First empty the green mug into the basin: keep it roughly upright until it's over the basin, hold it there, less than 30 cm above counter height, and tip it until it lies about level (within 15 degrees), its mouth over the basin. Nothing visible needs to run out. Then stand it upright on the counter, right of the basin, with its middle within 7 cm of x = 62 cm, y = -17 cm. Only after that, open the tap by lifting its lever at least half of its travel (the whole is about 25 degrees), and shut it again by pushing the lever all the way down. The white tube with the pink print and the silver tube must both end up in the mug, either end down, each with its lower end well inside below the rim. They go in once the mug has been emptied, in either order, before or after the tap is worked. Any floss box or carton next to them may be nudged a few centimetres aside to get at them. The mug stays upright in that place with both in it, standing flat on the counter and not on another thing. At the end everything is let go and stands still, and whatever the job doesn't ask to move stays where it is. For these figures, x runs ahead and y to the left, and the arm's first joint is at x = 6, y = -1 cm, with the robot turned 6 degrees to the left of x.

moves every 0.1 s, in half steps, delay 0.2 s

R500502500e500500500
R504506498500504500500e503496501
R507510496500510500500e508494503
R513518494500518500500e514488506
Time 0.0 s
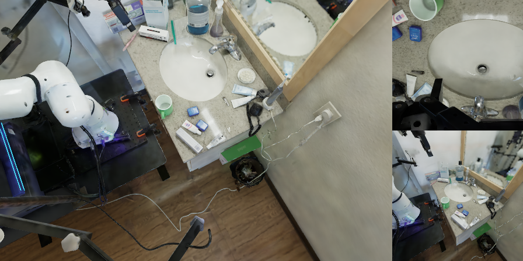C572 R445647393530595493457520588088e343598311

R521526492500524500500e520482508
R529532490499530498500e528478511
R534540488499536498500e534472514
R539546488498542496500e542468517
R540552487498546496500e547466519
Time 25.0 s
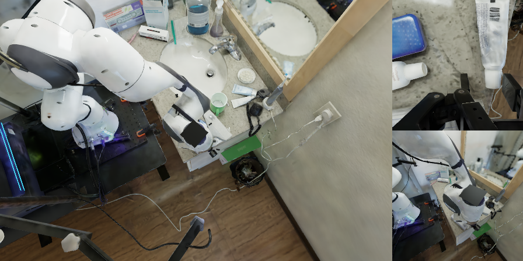C572 R515735307515598514564501423040e429590329

R517502494
R515500495
R515498495
R514498497
R512500496499500498461
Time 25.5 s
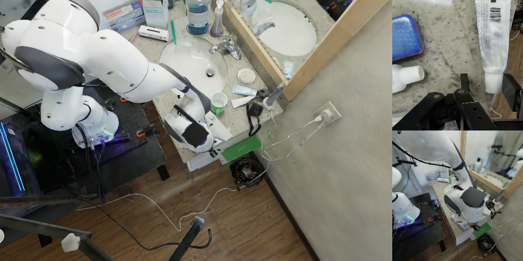C572 R515737307515598513564501423040e431592329

R508502498499500498461
R504502498500500500463
R502502499500500500474
R500500500500500500482
R498500501500500500483
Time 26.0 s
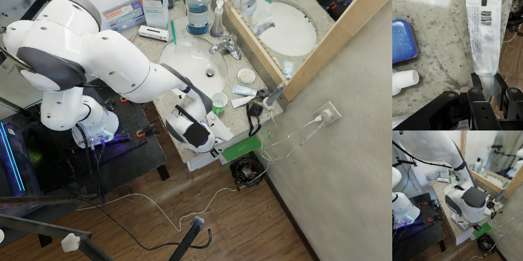C572 R517737306516598513564500423018e432592329

R498482501500500500483
R498462501
R498434501
R495410503
R489392514495498507490
R487386529490494512490
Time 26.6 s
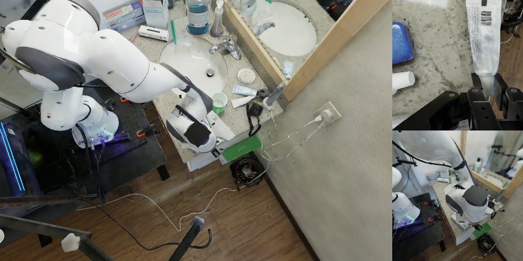C572 R519734306517598512565498424018e430591329

R487392546479490517490
R487402560472486520490
R489412563465484524490
R491418563461484524490
R494422555457484526490
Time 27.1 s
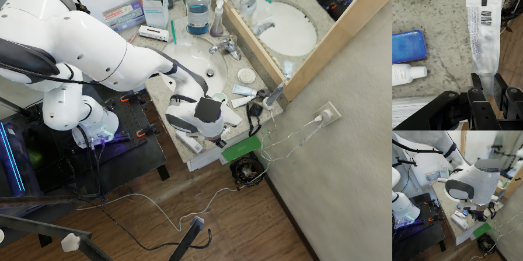C572 R521718311510599502571494430018e420586331

R497422548456484524490
R500426545454484525490
R502430544453484523490
R505438542452484524490
R510446542451484522490
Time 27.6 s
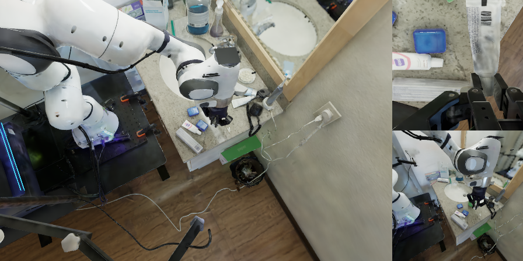C572 R521705324497598478582490444018e418585336

R513454540449482523490
R517460539448482521490
R519464538446482522490
R521468539447482519490
R523470538447482519490
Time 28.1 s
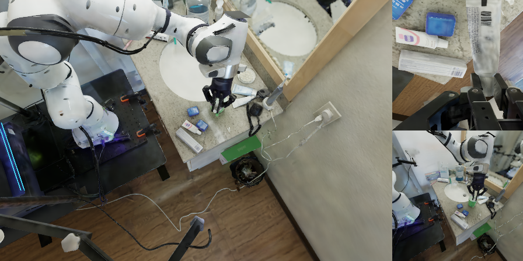C572 R522697335489587453591490460018e423588343

R526470539447482519490
R522474522459488511490
R521472521461488511490
R521470514463490511490
R519466515463488511490
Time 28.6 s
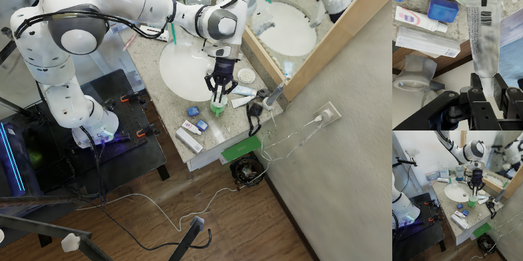C572 R524696344486571431597494475018e432594354

R517466512472492507490
R514468511474492506490
R512466507476492505490
R512464507476492505490
R513464509476492505490
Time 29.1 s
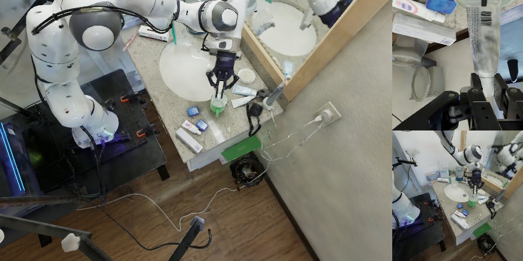C572 R525696348486561422598498481018e436600360

R512464510474492506490
R512466510476492505490
R512468505479494502490
R510468502484496499490
R509466496486498498490
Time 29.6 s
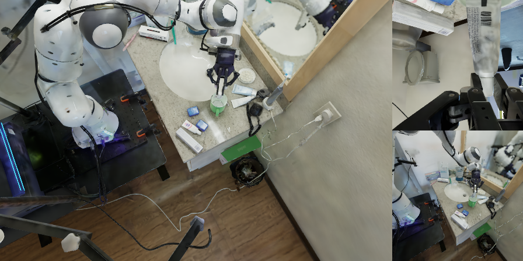C572 R526695351487553416599501486018e438603364

R507464492487498497490
R507464492487498497490
R505464493489498496490
R504472496492498497490
R501480497
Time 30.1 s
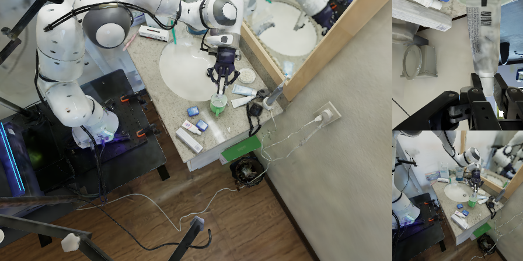C572 R527694351488550414599501487018e439605365

R501488497
R498494496
R498498496
R498500496
hold
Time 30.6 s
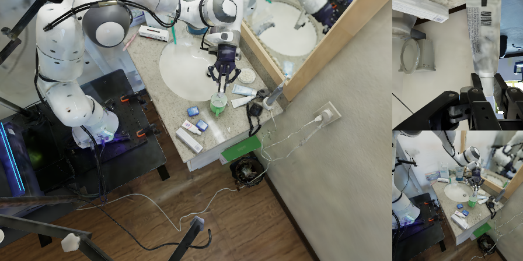C572 R528691351489547413599500488018e439605366

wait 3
R499514498
R500528496
R502538495
R503546496
R505552497
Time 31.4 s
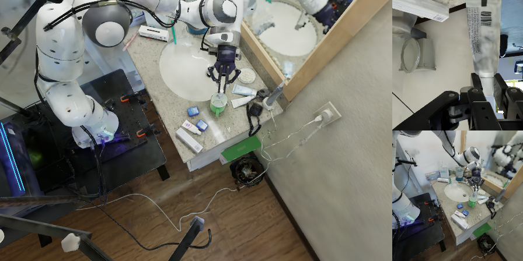C572 R527691351489547412599500488018e439605366

R508554498
R509556500
R509556500
R507556501503504496490
R506556499503504496490
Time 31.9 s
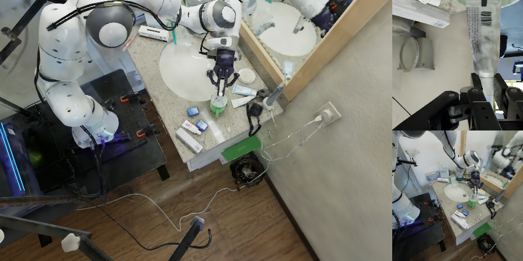C572 R527697350489546412599502489018e440607367

R507556501504504494490
R507556501504504494490
R507556501505504493490
R507556501506504495490
R507558501506504495490
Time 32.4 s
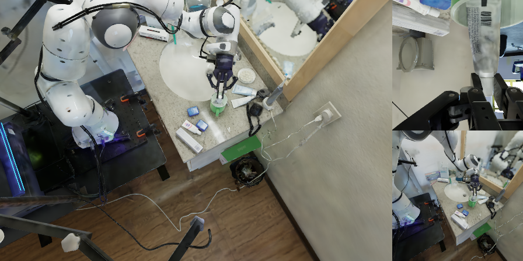C572 R527703350489545411599502489018e442609368

R505558502506504495490
R505558502506504495490
R504556503504504496490
R504546503504506496490
R504536503506506495490
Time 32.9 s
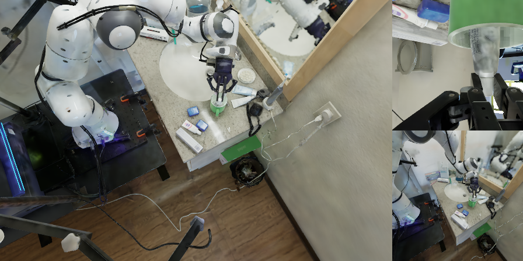C572 R527709350490545411599502490018e444612369

R506530504506506495517
R507526505506506495517
R507524505506506495517
R507524505506506495509
R506508513506504495500
